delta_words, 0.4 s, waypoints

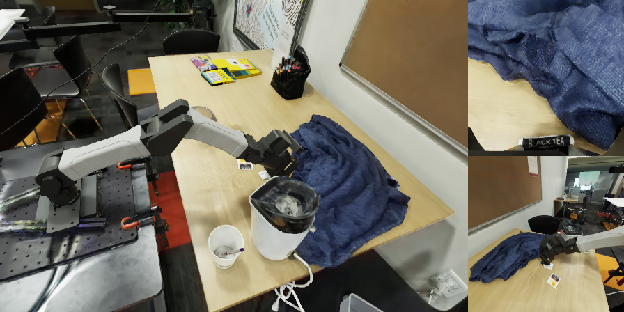R 224 649 546, 70 63 35, 45 0 -90, 54. Camera 662, 5 72 70, 100 -7 0

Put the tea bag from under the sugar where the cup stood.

R right 4 up 36 near 7 tipaway 0 close 2
